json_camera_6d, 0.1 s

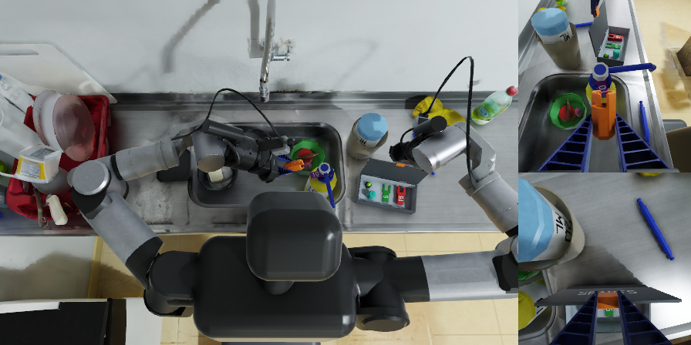R 436 -39 1025, 8 0 100, 98 20 -8, 26. L 93 -18 974, 81 17 56, 3 94 -33, 28. Camera 1218, 0 -33 -94
{"right": {"position": [0.436, -0.039, 1.025], "rotation": [0.201, -0.979, -0.017, 0.976, 0.202, -0.080], "gripper": 0.026}, "left": {"position": [0.093, -0.018, 0.974], "rotation": [0.583, -0.286, -0.760, 0.029, 0.943, -0.333], "gripper": 0.028}}

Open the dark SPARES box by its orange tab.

{"right": {"position": [0.436, -0.040, 1.027], "rotation": [0.203, -0.979, -0.029, 0.976, 0.204, -0.072], "gripper": 0.019}, "left": {"position": [0.093, -0.018, 0.974], "rotation": [0.584, -0.286, -0.760, 0.028, 0.942, -0.333], "gripper": 0.000}}
